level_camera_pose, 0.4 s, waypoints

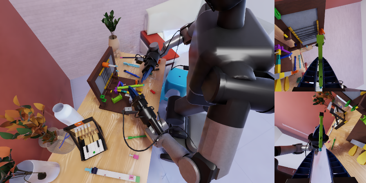R 39 574 481, -37 6 -93, -42 88 22, 34. L -48 556 403, -52 -27 81, 33 -94 -10, 12. Camera 796, -1 83 56, 100 1 0
R510643370463506407458588522034 L488639351448473581533406490012

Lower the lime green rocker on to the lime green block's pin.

R509644368458494409467594510036 L488639351448473581533406490000
